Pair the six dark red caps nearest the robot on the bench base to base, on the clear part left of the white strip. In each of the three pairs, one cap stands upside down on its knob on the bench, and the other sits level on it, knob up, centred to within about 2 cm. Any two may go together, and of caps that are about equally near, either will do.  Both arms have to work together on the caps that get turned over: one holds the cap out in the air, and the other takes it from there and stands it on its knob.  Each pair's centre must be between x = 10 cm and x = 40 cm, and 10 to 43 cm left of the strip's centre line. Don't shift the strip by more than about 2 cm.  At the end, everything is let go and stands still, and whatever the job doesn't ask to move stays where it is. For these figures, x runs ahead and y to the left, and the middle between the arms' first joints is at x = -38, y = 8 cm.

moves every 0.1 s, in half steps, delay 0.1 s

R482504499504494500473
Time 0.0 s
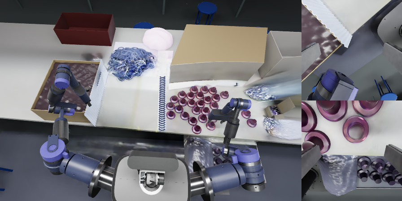C561 R623798368499600501600501494089e628785310 L394736380500600502570501428090e350730365

R462510494510486499473
R419514487514478499489
R383516483516474499500
R383526483514476501500
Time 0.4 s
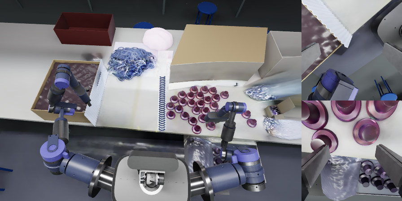C561 R612800367499600509600500505063e624787305 L394736380500600502570501428090e350730365

R401534484512482501500e473520452
R439534490506490500500e494514462
R474532494
R490518497
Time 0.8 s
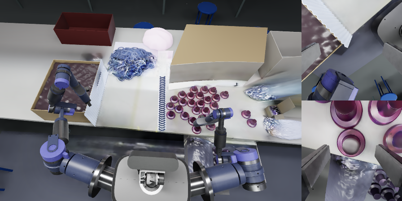C561 R595807365498599517599500516063e618791297 L394736380500600502570501428090e350730365

R494506496
R496502496
R496502496
R494500498
hold
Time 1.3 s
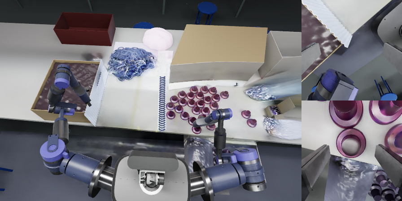C561 R595807364498599516599500516063e618792295 L394736380500600502570501428090e350730365

hold
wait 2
R500524500
R498546500
R498556496
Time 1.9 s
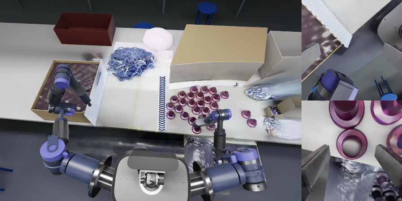C561 R595810365498599517599500516063e618792293 L394736380500600502570501428090e350730365

R498554496
R498540498
R498524498
R500510500e512500495
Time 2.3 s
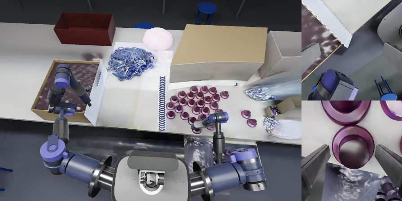C561 R594820364498599516599500516063e619794286 L394736380500600502570501428090e350730365

Re512498499
hold
hold
hold
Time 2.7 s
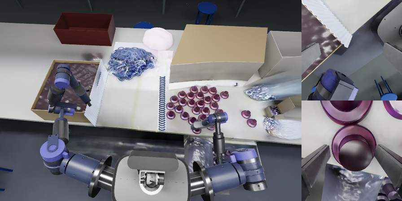C561 R594821364498599516599500516063e620794285 L394736380500600502570501428090e350730365

R500500500500500500460
R500500500500500500460
R500500500500500500460
R500500500500500500460
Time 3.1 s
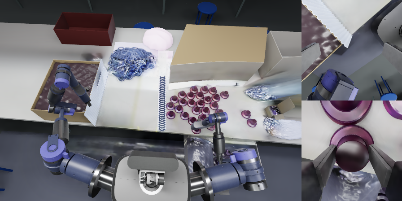C561 R594821364498599516599500516043e620794285 L394736380500600502570501428090e350730365

R500500500500500500460
R500500500500500500460
R498484500 L516506503497492486500
R498466500 L532512506494484472500
R477430511499502516490 L569528514490476459500e462532464
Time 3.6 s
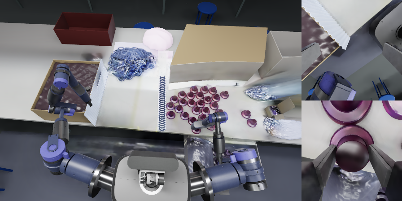C561 R594819364498599516599500516043e619793288 L397737380507600501572496430090e349732363

R457400521498504532490 L599542520489472451500e469552458
R432404536499506546490 L606548524489470449500
R412420543499506556490 L608550526487472447500
R401438548497506558490e432486536 L606552526487472447500
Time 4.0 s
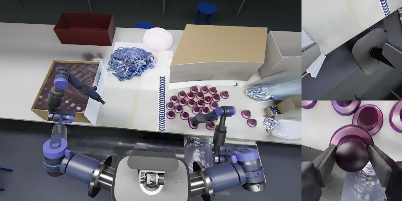C561 R581799371468593516594530512043e608790300 L420746385547588499576459450090e346747353

R395450550497506558490e431486524 L604554526487470449500
R391458553497506558490 L606554526487470449500
R389462553498506560490 L606554524487472449500
R389464553498506560490 L606552524487472447500
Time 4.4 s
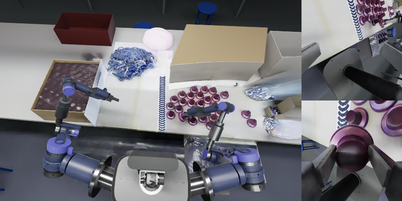C561 R562791380436576516577563508043e595788304 L439755391573568504565431468090e352767339

R389466551497506558490 L606552524487470447500
R389464551497506558490 L605550522487470447500
R391462551495506558490 L607548522487470447500
R405462546495506558490e459490488 L609546519487470449500
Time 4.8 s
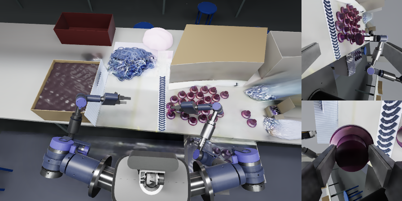C561 R539784392411542519544590503043e579784303 L462765396592535518538409485090e369787315

R416462539497506558490e473494484 L611542517487472449500
R445472525497504550490 L613536513487476455500
R467480516496504540490 L617532511488480463500
R486490507499502520490 L607522506495490480500
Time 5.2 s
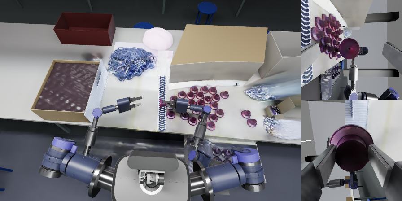C561 R524777399403506522506600500043e573783300 L485773401594505534506400497090e393795293

R496496500e523514489 L594514500498498494500e524496507
Re535520488 L564504500e489498521
R502504500 L538502500
L516502499
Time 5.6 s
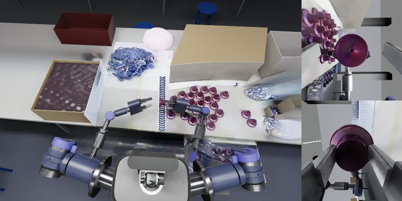C561 R523776399402500522500600501043e575784299 L502775401593500537500400499090e401795291

L506500500e492500504
Le488500505
hold
hold
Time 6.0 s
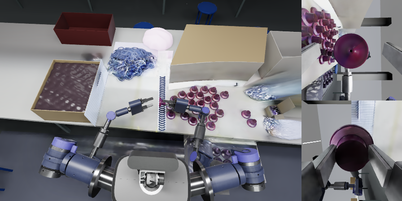C561 R523776399402500522500600500043e575784299 L504775401593500537500400499090e401795292

hold
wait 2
L528500498
L554502497
L566500496e507496522
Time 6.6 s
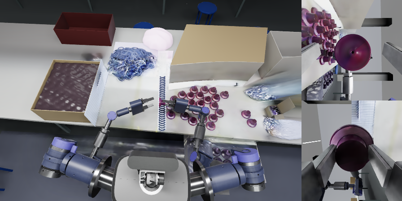C561 R523776399402500522500600501043e575784299 L509776401593500537500400499090e402795293

L566500498e498496528
L546502497
L530500498
L514500499e489498515
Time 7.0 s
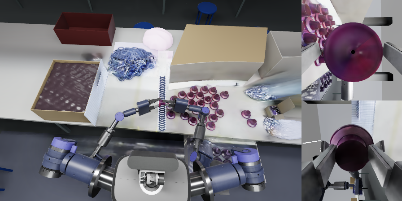C561 R523776399402500522500600501043e575784299 L518776400593500537500400499090e403794296

Le483500513
hold
hold
hold
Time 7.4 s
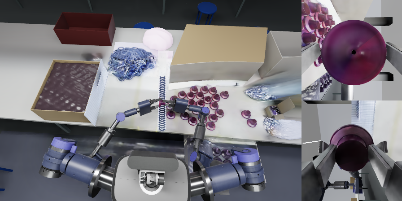C561 R523776399402500522500600501043e575784299 L520776400593500537500400499090e402794297

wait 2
L498500500500500500460
L500500500500500500460
L500500500500500500460
L500500500500500500460
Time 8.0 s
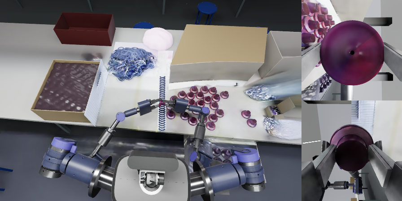C561 R523776399402500522501600501043e575784299 L520776400593500537500400499078e402794297

L500500500500500500460
hold
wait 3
R502500500500500500521 L500500500500500500505
R502500500500500500521
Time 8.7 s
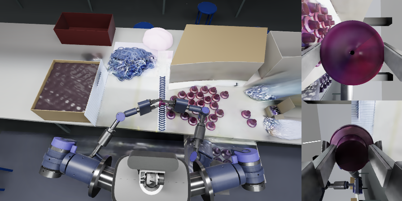C561 R523776399402500522500600501045e575784299 L520776400593500537500400499078e402794298

R514500497500500500515 L490500503e469500516
R528500496e536516492 L480502503e457500519
R562504490503500484500e566524496 L459512518505504516500
R593510484506500464500 L442520532508508532500
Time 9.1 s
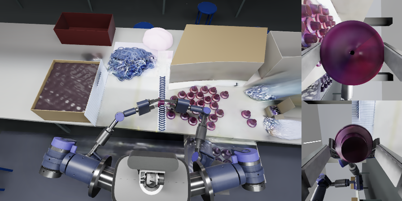C561 R527776398402502522502600500063e580786299 L517777401593502536502400500078e396793301

R605512480509502447500 L441526544515510545500
R603514478512500437500 L449532549517512553500
R603520476514500433500 L455534553517512557500
R605522476512500431500 L457536555517512557500
